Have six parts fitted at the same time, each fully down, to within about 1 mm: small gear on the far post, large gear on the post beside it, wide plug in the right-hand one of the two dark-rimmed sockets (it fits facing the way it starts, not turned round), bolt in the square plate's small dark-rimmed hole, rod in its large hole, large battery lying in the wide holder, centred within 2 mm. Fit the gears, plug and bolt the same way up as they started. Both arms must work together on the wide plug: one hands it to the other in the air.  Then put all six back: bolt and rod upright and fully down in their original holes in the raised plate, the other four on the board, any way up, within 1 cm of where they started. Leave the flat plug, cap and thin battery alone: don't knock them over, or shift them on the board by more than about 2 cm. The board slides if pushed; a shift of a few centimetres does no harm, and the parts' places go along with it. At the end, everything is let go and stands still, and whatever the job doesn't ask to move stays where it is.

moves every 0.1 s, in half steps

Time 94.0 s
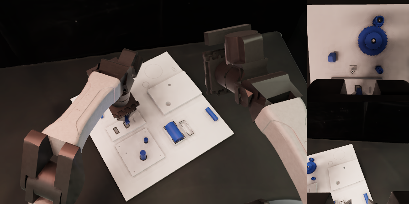C560 R539645355483567573597499524030 L479687348486596523586500552009

hold
hold
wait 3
L500502500
L500504500
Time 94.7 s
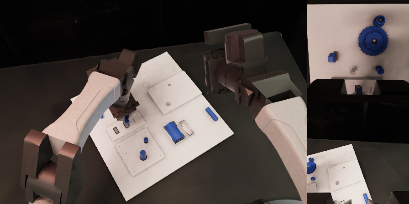C560 R539645355483567573597499524030 L479688348486597522586500552009

L500508500
L502510500
L502508500500500500492
L500506500
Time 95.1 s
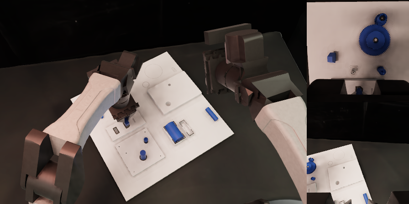C560 R539645355483567573597499524030 L479689348486597522586501552009

hold
hold
hold
hold
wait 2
